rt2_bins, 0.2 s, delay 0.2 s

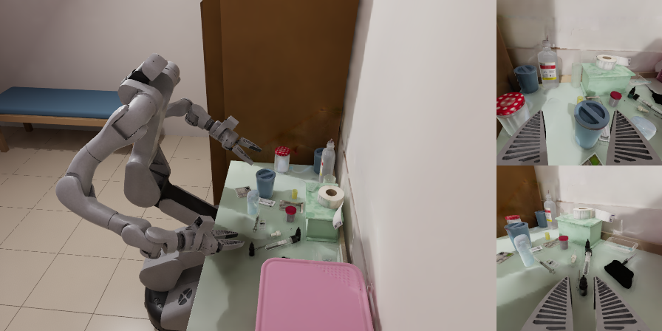R 348 -321 110, 72 54 -44, 60 -80 -1, 40. L 375 137 184, 85 -21 -48, -20 -98 8, 119. Camera 490 -1305 1122, -8 82 -56, 99 10 0

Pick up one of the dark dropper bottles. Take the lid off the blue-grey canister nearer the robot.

0 131 129 119 128 130 131 181 129 122 126 132 130 124 3
